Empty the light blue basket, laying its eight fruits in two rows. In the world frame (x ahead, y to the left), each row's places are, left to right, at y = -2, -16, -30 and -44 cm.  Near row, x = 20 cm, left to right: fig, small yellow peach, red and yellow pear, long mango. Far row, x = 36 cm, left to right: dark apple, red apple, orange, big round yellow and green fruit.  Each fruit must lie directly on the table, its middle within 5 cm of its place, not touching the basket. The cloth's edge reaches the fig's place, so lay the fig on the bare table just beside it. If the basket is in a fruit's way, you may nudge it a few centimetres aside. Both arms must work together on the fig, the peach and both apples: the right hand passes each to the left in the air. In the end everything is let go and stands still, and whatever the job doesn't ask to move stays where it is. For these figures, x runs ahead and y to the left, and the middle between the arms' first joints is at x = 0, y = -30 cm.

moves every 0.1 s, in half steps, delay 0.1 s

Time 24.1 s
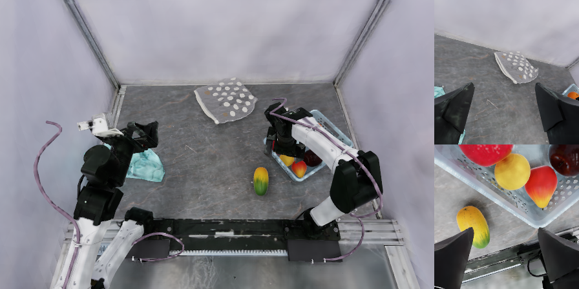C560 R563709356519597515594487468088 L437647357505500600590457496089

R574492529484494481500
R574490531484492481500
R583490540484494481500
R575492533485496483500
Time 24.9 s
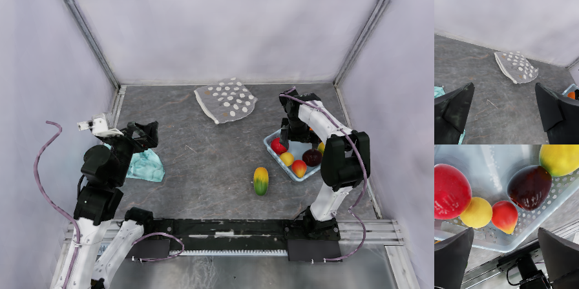C560 R581711368533594505590470469088 L437647357505500600590457496089

R544488508489496490500
R536486505489496492500
R533486504490496494500
R532484502490498494500
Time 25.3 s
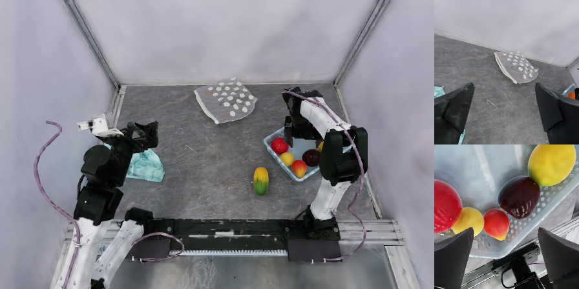C560 R586712371537593503589466471088 L437647357505500600590457496089

R530486503490498494500
R530486503490498494500
R527486501491498495500
R522486496494498496500
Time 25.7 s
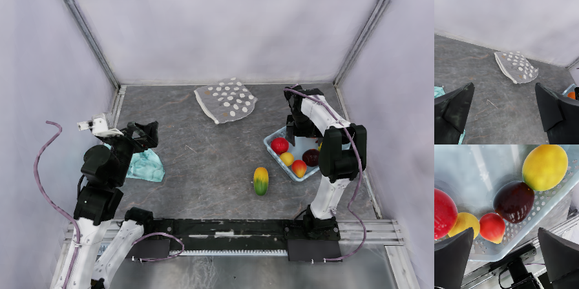C560 R588712372538592501589463471088 L437647357505500600590457496089

R517484494495498498500
R514484493495498498500
R514484493495498498500
R514484493
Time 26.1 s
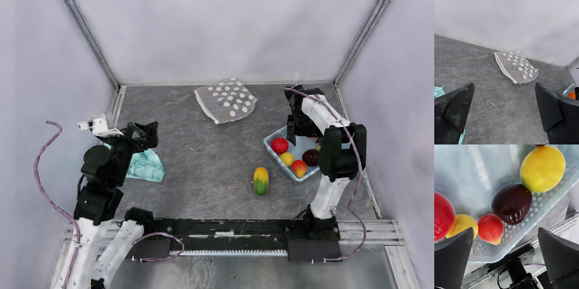C560 R589712373539592501588463472088 L437647357505500600590457496089

R513486494
R507490497
R503494496
hold
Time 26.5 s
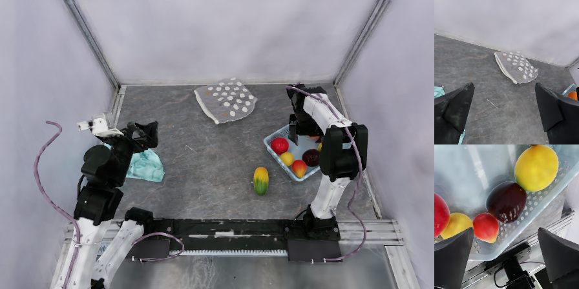C560 R591710372540592499588462473088 L437647357505500600590457496089

hold
hold
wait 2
R510520489507492506500
R521538475513482509500
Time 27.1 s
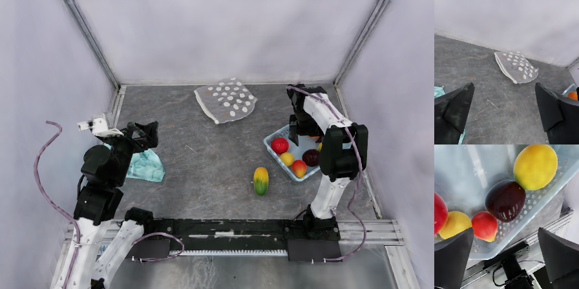C560 R591710372540592498588461474088 L437647357505500600590457496089

R528564471519474513500
R526568490528470518500
R512558521533472518500
R504558536527478516500
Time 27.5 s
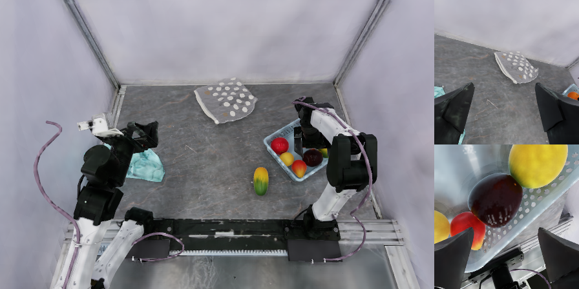C560 R597719362537593502591464481088 L437647357505500600590457496089

R497550537522484514500
R497546530519488511500
R499542521513492509500
R496538515511494508500
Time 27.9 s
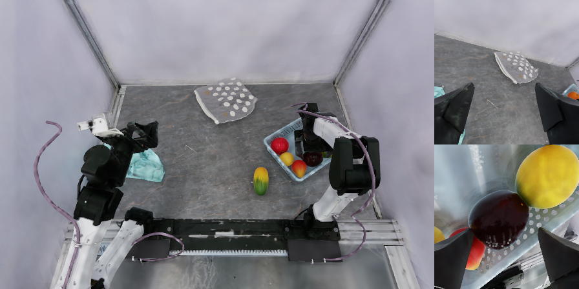C560 R599726365534593511593468485088 L437647357505500600590457496089

R497534512508496507500
R496534511508498507500
R496536506505498506500
R495538504503498507500
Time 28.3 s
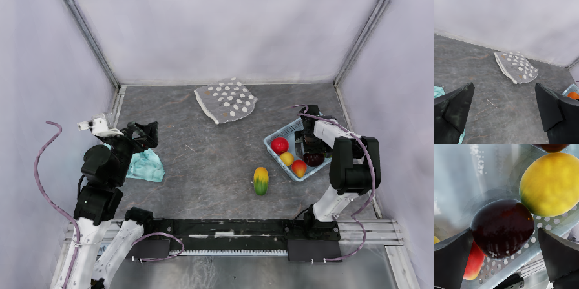C560 R600728366534593514594468485088 L437647357505500600590457496089

R495536503503498507500
R495530503503498507500
R492524502503498507500
R490520502503498507500
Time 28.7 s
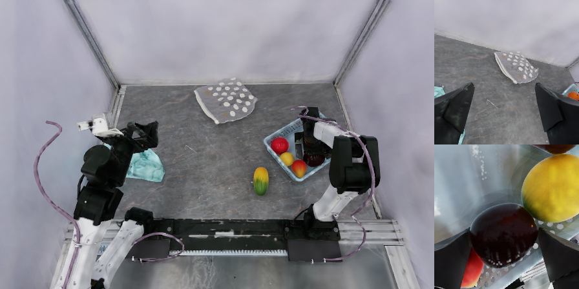C560 R601731366534593514594468485088 L437647357505500600590457496089

R490520502503498507500
R489520501502498508500
R489520501502498508500
R491516500502498508500
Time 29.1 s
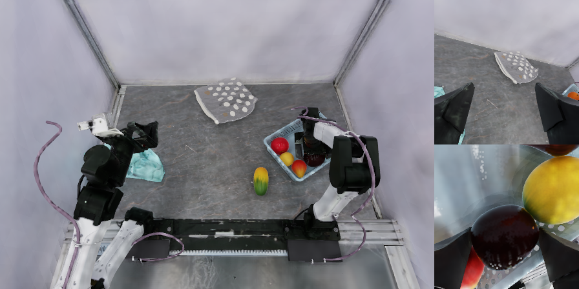C560 R601731366533593515594469485088 L437647357505500600590457496089

R495510503
R496506502
R497502504
hold
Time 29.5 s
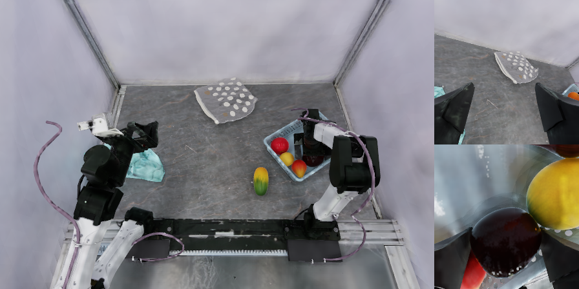C560 R600733366530594516595472485088 L437647357505500600590457496089

hold
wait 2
R501498497499500498494
R501498497499500498494
R501498497499500498488
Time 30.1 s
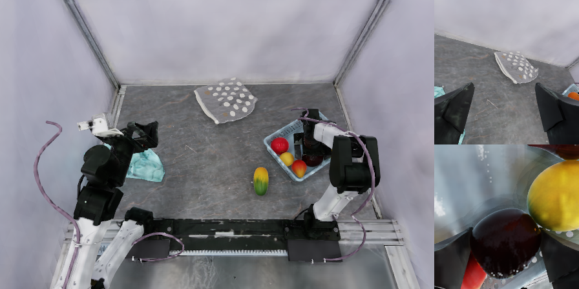C560 R600733366530594516595473485086 L437647357505500600590457496089

R501498497499500498488
R501500497499500498494
R501498497499500498488
R501498497499500498494
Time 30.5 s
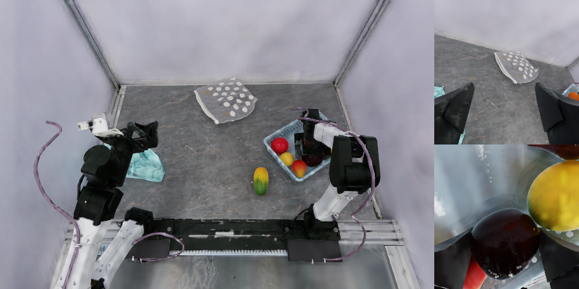C560 R600733366530594516595473485083 L437647357505500600590457496089

R501498497499500498494
R492470502499502498494 L520514504502512504500
R484442503499502498504 L539528508505522506500
R486442504 L537528507505522506500
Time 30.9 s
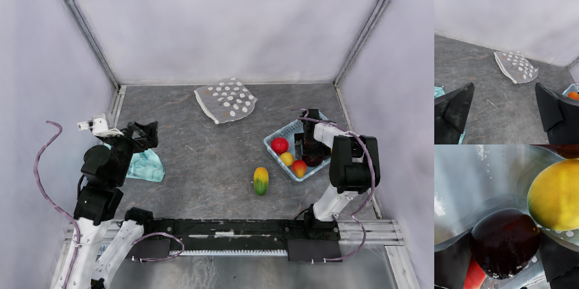C560 R600733365530594514595472486082 L438648357506500600590457495089

R478420515504502503500 L543528506508526507500
R476408514505502506500 L548512504512528507500
R473396513506502508500 L553512504516532506500
R459390513508498521500 L559520508515536508500
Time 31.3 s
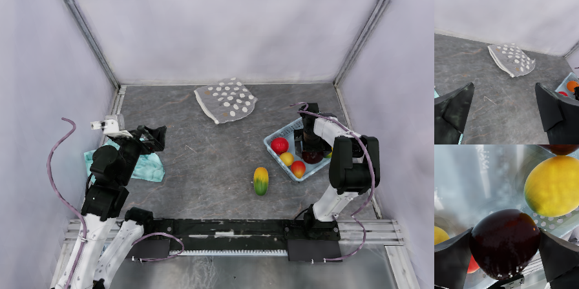C560 R598725367529595513595472487082 L443654359516502599591460486089

R450392506506496532500 L565524507515538508500
R449410500504494536500 L558516506517534508500
R434418496502494541500 L561516507517536508500
R420426494501492544500 L565520507516538510500
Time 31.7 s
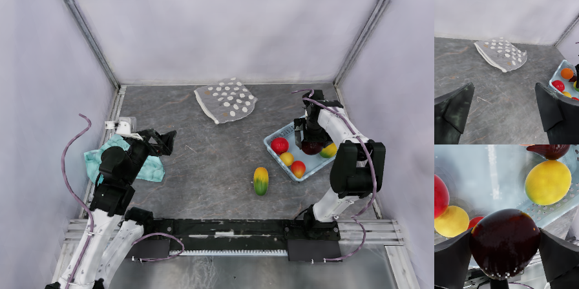C560 R593712370519597516598482489082 L450660361530499595589463472089

R422434495500492542500 L560518505515536508500
R412444495503492543500 L564522505515538508500
R398454495502492546500 L565522502517538508500
R400462494503492543500 L561516502517536508500
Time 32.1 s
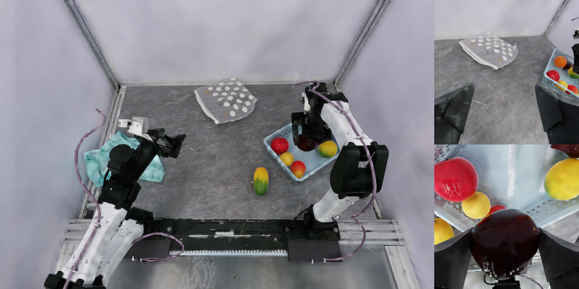C560 R586706370505599516600496491083 L457664364542499591586467460089

R394462499504492547500 L563518501517538508500
R391464503507494548500 L563516501519538508500
R398466504505496544500 L557514499519536507500
R390464506506494546500 L561520498519538507500
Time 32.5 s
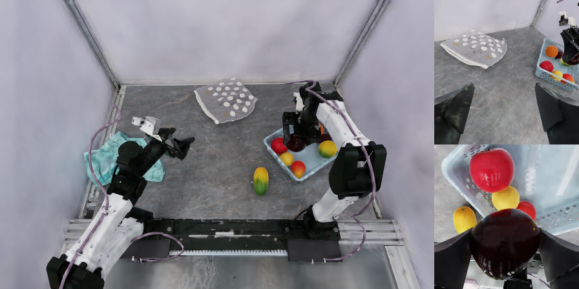C560 R573704369486598514599515496083 L466670366557499582579472445089

R386462507508494549500 L561518498519538507500
R395464512509496547500 L557514495519536507500
R390464515510494549500 L560516496519538507500
R386466512509494551500 L559518494520538506500
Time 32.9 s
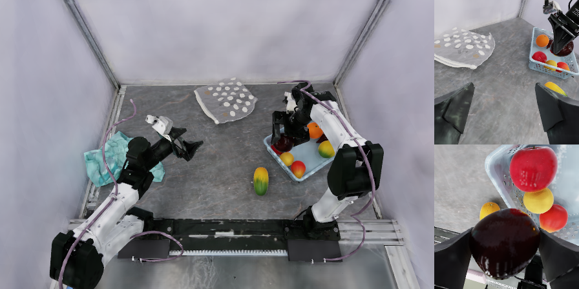C560 R560703368470594513595531499083 L474677369569500573570476433089

R394470510509494547500 L554512492520536504500
R390472506506494550500 L557518493520538506500
R386470507507494552500 L558518492520538506500
R395468508506494550500 L554514492520536504500
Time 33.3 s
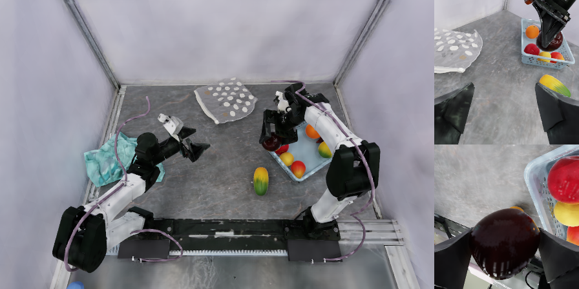C560 R548702369454588513589546502083 L482682371579501561560480423089

R389464508507492552500 L557514493520536504500
R392462509506492550500 L556502496521536503500
R395464508505492548500 L555498499523536502500
R419468507505492539500 L541482498522528500500
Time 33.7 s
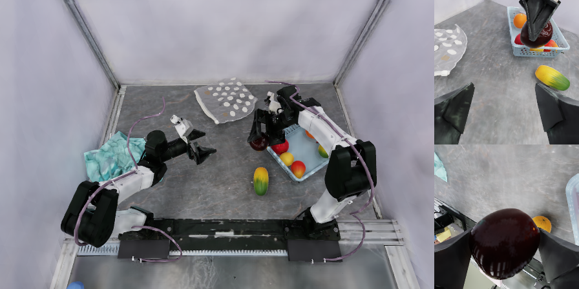C560 R537701369441580513581559504083 L489689371586503551550482416089

R428470507504492536500 L537476498522524499500
R437472508503494534500 L533476495522522499500
R438476505502494532500 L535482499518522500500
R441478501501492530500 L530490499513518500500
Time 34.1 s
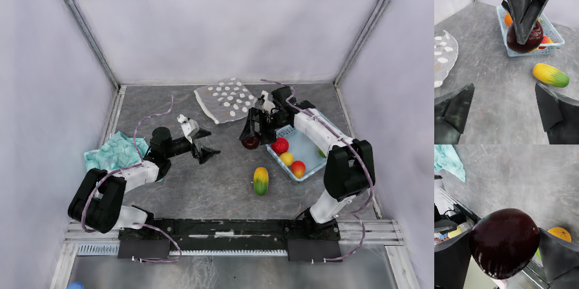C560 R528700370431571513572569507083 L495691372591503541541487410089

R447476501502492528500 L526488499513516500500
R453476503501492526500 L523486498513516498500
R456476501502492523500 L523484498513514498500
R458476500502492523500 L522484499513514498500
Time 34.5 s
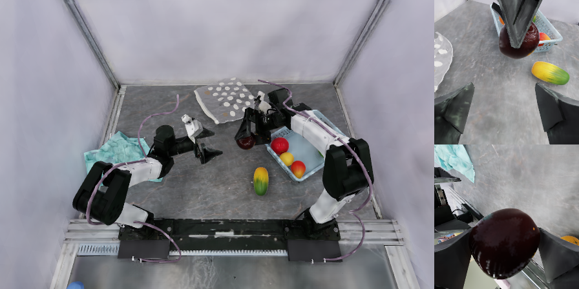C560 R523700370426566513568573507083 L497693372593503536536489407089

R457478498501492522500 L523486498511514499500
R463480496500492520500 L519484498511512499500
R470480497500494518500 L516482497510510498500
R476480496501494515500 L514482496510508498500
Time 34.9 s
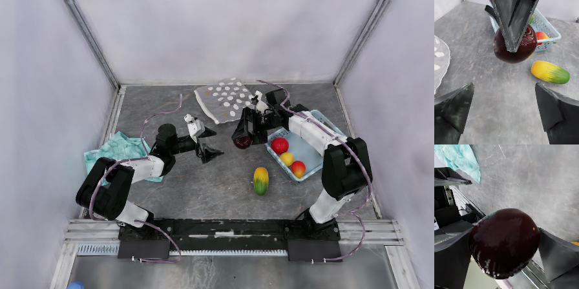C560 R520699371424564513565576508083 L499693372594503533533490406089

R479480497501494515500 L512482497508508498500
R480480496501494515500 L512484497508506498500
R480480496501494515500 L512484497507506497500
R482484495502494513500 L510486498505506497500
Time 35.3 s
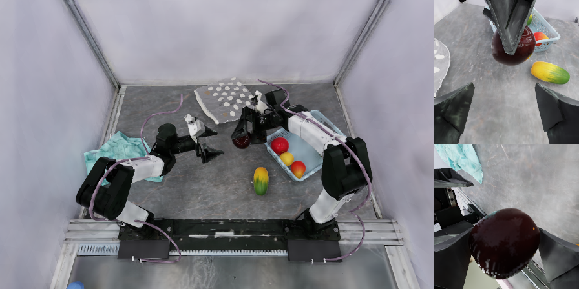C560 R519699371422562512563577508083 L500693372595503532532492405089

R487488495502494508500 L505490497
R492492497500496504500 L503492501
R497496499
hold
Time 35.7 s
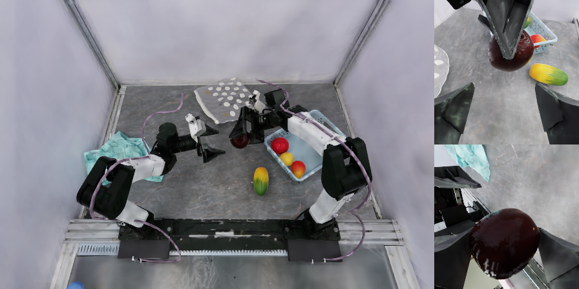C560 R517697370419558511559580510083 L501691372596501529529494405089

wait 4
R504498503
R502498504
R501498502
R501498502
R503498501
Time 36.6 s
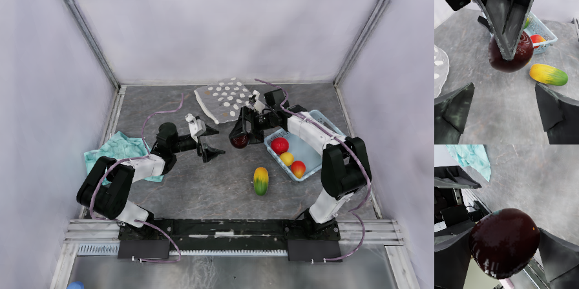C560 R517697370419558510559580510083 L501691372596501529529494405089

hold
hold
hold
hold
